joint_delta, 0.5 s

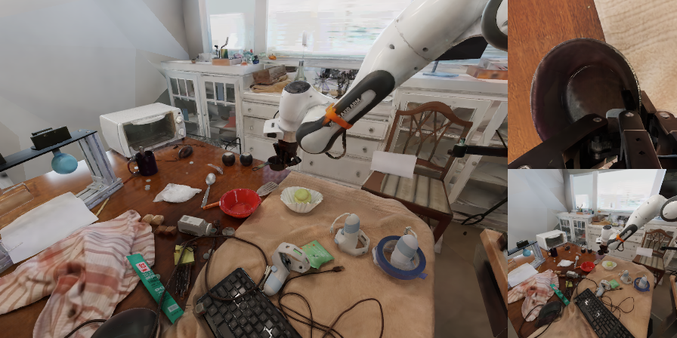R joints -16 52 -2 -86 -29 152 -62, 728 -250 115, 19 -31 -93, -90 31 -29, 7. Camera 433 452 555, 45 -73 -52, -85 -52 -1

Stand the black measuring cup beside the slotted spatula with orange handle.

R481727522818531419422493
